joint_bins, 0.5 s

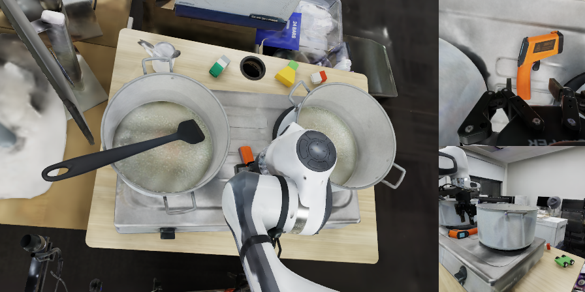R joints -3 -17 -8 -144 -5 134 -13, 450 -93 186, 9 -6 -99, -11 99 -7, 65. Camera 306 200 983, 24 -24 -94, -5 -97 23

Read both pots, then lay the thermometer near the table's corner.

129 145 127 128 130 146 124 191
